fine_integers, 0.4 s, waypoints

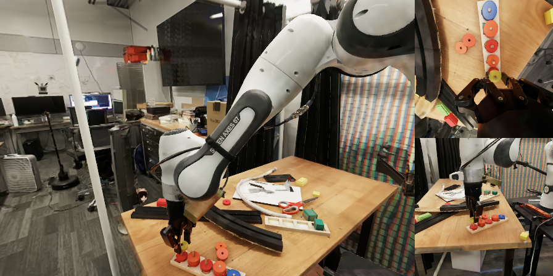R 544 165 60, -2 -1 -100, -21 98 -1, 35. Camera 134 462 512, 68 -68 -25, -71 -70 -2
54350,16540,5991,3228,-31041,137,3534

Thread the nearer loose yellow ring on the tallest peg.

54830,16833,4589,3002,-31274,-43,8
